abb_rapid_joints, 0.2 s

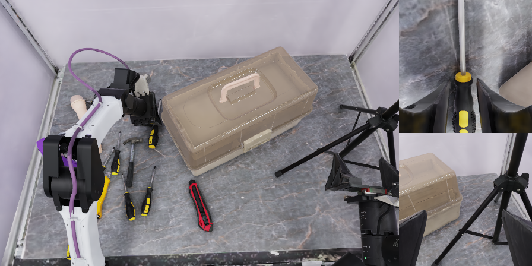R joints 31 15 29 -4 39 -5, 223 -293 305, 98 -14 13, -14 -99 -2, 89. L joints -7 131 102 -36 18 -10, 493 184 22, 35 -36 -86, -8 -93 36, 29. Camera 28 37 842, 45 0 -89, -3 -100 -1
T_ROB_R: MoveAbsJ [31.0,15.0,28.9,-4.0,39.2,-4.7], vmax, fine, tool0;
T_ROB_R: g_MoveTo 89.0;
T_ROB_L: MoveAbsJ [-7.4,131.3,101.7,-35.5,17.8,-10.3], vmax, fine, tool0;
T_ROB_L: g_MoveTo 29.2;

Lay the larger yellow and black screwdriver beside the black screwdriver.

T_ROB_L: MoveAbsJ [-7.3,131.0,100.9,-34.8,17.5,-9.8], vmax, fine, tool0;
T_ROB_L: g_MoveTo 29.0;
